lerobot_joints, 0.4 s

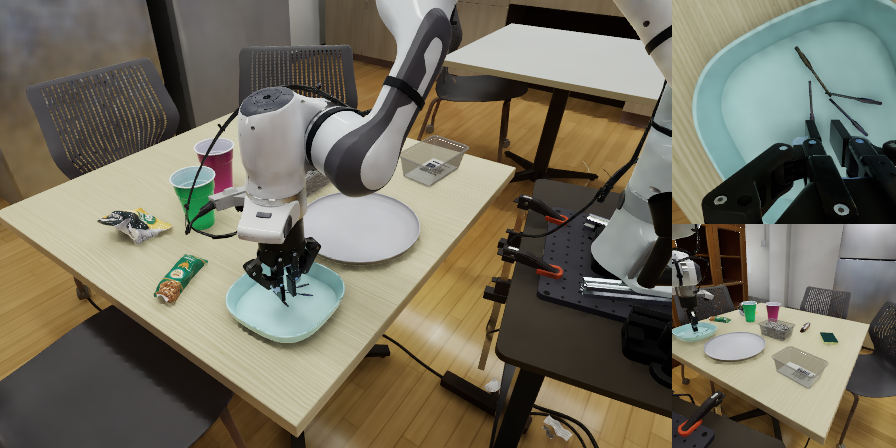R joints -6 48 36 -108 -46 139 -91, 539 300 34, 1 -2 -100, -53 -85 1, 16. Camera 215 790 583, 35 -74 -58, -91 -42 -1
{"j1.pos": -6.0, "j2.pos": 48.0, "j3.pos": 36.2, "j4.pos": -107.5, "j5.pos": -46.0, "j6.pos": 139.3, "j7.pos": -91.3, "grip.pos": 18}

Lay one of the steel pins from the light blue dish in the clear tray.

{"j1.pos": -6.6, "j2.pos": 50.8, "j3.pos": 36.9, "j4.pos": -105.5, "j5.pos": -46.8, "j6.pos": 139.1, "j7.pos": -96.5, "grip.pos": 18}
